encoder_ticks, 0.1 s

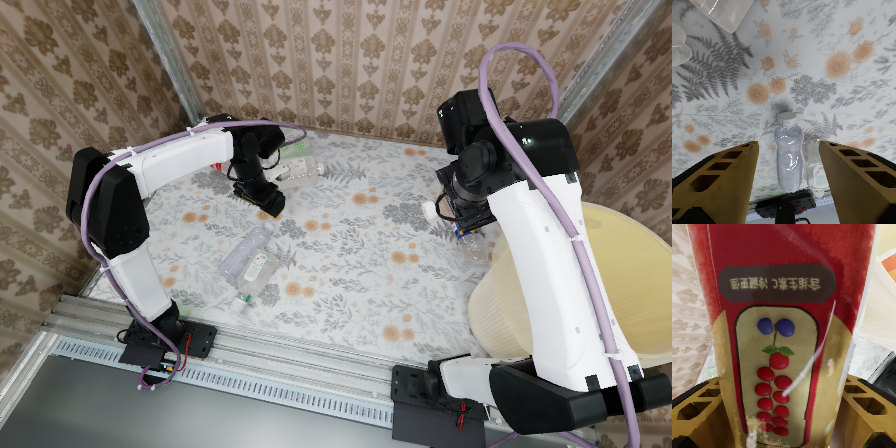R joints 20 80 102 -89 22 79, 272 -259 318, 48 -21 -85, -80 -51 -32, 59. L joints -26 105 87 -69 1 -1, 323 167 113, 3 -2 -100, -36 -93 1, 61. Camera -92 -100 751, 53 10 -84, 19 -98 0
2280,2955,3212,1035,2295,2951,59,1750,3244,3039,1263,2054,2033,61

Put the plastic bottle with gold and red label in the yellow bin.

2173,2910,3254,1014,2238,2863,18,1747,3247,3036,1240,2051,2030,61
